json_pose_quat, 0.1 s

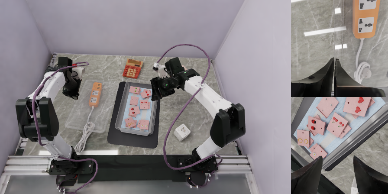R 304 -104 172, 27 51 -82, 54 -78 -31, 55. L 337 318 111, 30 -6 -95, -18 -98 0, 2. Camera -185 21 933, 53 -7 -84, -4 -100 7
{"right": {"position": [0.304, -0.104, 0.172], "rotation": [0.224, -0.921, -0.243, -0.205], "gripper": 0.055}, "left": {"position": [0.337, 0.318, 0.111], "rotation": [0.015, 0.984, -0.089, 0.155], "gripper": 0.002}}

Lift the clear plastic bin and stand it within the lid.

{"right": {"position": [0.291, -0.117, 0.150], "rotation": [0.149, -0.986, -0.037, -0.071], "gripper": 0.056}, "left": {"position": [0.352, 0.319, 0.097], "rotation": [0.018, 0.979, -0.085, 0.184], "gripper": 0.000}}
